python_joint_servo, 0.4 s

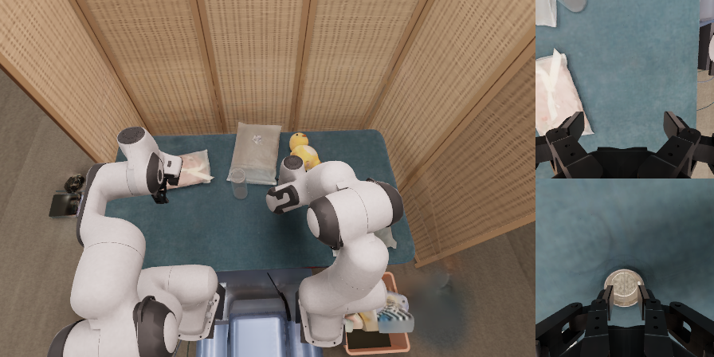R joints 6 11 13 -148 -6 159 84, 418 -100 47, -1 0 -100, -97 26 1, 28. L joints 6 -40 9 -152 6 113 56, 325 341 306, 0 0 -100, -100 1 0, 85. Camera -108 -20 1243, 47 1 -88, 4 -100 2
right.servo_j([0.106, 0.200, 0.219, -2.578, -0.102, 2.769, 1.463])
right.gripper.move(0.028)
left.servo_j([0.110, -0.694, 0.152, -2.656, 0.097, 1.966, 0.982])
left.gripper.move(0.085)

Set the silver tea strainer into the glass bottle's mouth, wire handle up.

right.servo_j([0.119, 0.223, 0.204, -2.571, -0.130, 2.788, 1.486])
right.gripper.move(0.000)
